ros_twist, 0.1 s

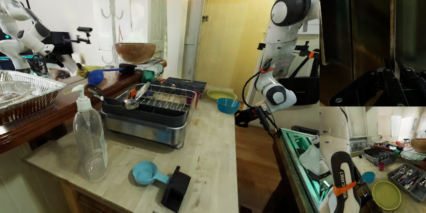R 314 -306 -117, 77 20 -60, 61 2 79, 13. Camera 383 616 387, 36 -82 -45, -91 -42 3

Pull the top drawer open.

twist: {linear: {x: -0.142, y: -0.006, z: 0.004}, angular: {x: 0.00, y: 0.45, z: 0.05}}
gripper: {position: 0.013}
